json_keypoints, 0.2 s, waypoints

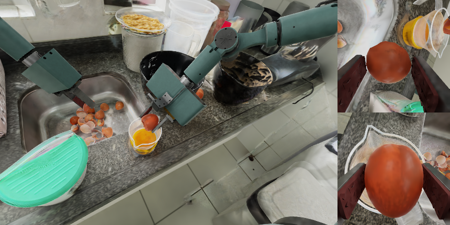R 535 -144 119, -9 62 -78, 94 31 14, 46. L 643 6 122, -37 -53 -76, -63 -46 63, 40. Base. Head -26 54. Camera 301 -23 493, 51 -38 -77, -41 -90 18
{"right": {"points": [545.7, -218.2, 212.6, 504.7, -154.4, 114.0, 566.3, -133.9, 123.4]}, "left": {"points": [687.4, 70.0, 213.2, 623.9, -7.5, 140.8, 661.4, 19.9, 103.2]}, "base": [0.0, 0.0, 0.000], "head": [-0.450, 0.950]}

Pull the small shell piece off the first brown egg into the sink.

{"right": {"points": [558.0, -210.0, 205.5, 507.6, -157.9, 104.8, 564.2, -130.3, 110.6]}, "left": {"points": [691.6, 81.3, 206.8, 641.0, 18.6, 113.3, 681.1, 50.8, 87.7]}, "base": [0.0, 0.0, -0.001], "head": [-0.448, 0.949]}
